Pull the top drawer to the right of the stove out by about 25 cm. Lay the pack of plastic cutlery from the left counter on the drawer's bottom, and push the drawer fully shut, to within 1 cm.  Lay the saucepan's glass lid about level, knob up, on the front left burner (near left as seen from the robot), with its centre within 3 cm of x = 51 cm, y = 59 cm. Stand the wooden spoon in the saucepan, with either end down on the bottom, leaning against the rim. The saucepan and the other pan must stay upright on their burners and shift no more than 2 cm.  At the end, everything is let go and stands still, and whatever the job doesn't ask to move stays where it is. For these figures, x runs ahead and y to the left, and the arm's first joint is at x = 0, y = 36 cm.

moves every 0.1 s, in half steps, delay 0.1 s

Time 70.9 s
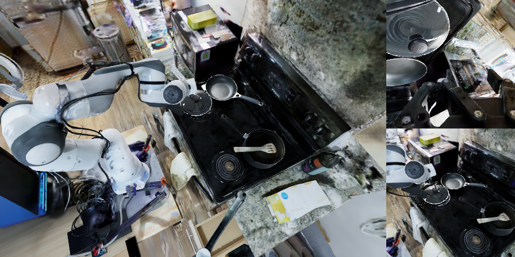C562 R487694422502571570413467536063e396610311

R477544601484474493505
R478542587486478496500
R478548592486476496507
R481554594487474495506
R480558604486470492500
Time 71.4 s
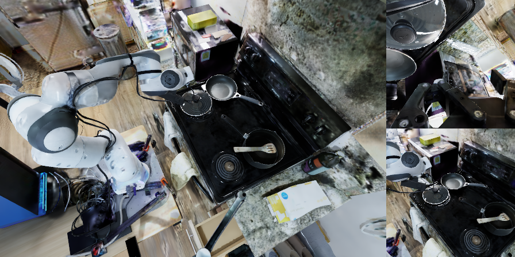C562 R484696433503575566407478529072e402608316

R482554589488474497500
R482560592488472497507
R484564593489470496507
R482570601490468494500
R483566588489472498500
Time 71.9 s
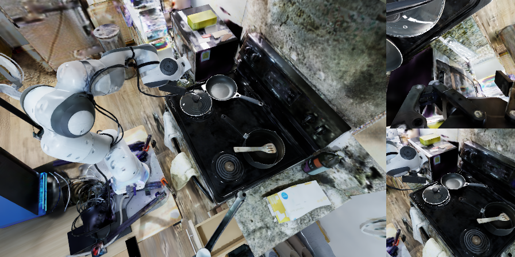C562 R481701447502579562402489517081e411606324

R482572589491470499506
R485576591489468498506
R486582598489466498500
R488574583490472501500
R487580585492470502500
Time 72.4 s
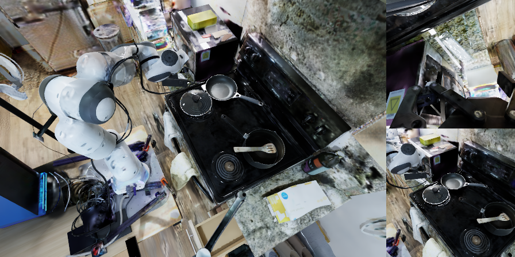C562 R479707460499581558400498502087e423607334

R487586588490468501500
R486592594491466499500
R488584579492472502500
R488592579491472504500
R490596580489468503500
